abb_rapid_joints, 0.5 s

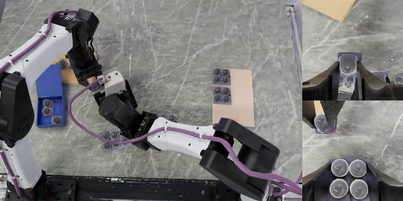R joints 64 114 64 16 29 19, 287 109 67, 75 43 -50, 49 -87 0, 50. L joints -17 117 90 -65 0 -44, 333 179 68, -2 0 -100, 44 -90 -1, 23. Camera 15 -10 833, 33 0 -94, 3 -100 1
T_ROB_R: MoveAbsJ [63.6,114.2,63.5,15.7,28.7,18.6], vmax, fine, tool0;
T_ROB_R: g_MoveTo 50.0;
T_ROB_L: MoveAbsJ [-16.7,117.5,90.4,-65.1,-0.4,-43.5], vmax, fine, tool0;
T_ROB_L: g_MoveTo 23.1;

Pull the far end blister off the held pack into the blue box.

T_ROB_R: MoveAbsJ [53.4,94.2,46.4,16.0,7.0,3.8], vmax, fine, tool0;
T_ROB_R: g_MoveTo 44.6;
T_ROB_L: MoveAbsJ [-9.4,102.9,77.9,-68.5,-5.3,-24.9], vmax, fine, tool0;
T_ROB_L: g_MoveTo 16.4;
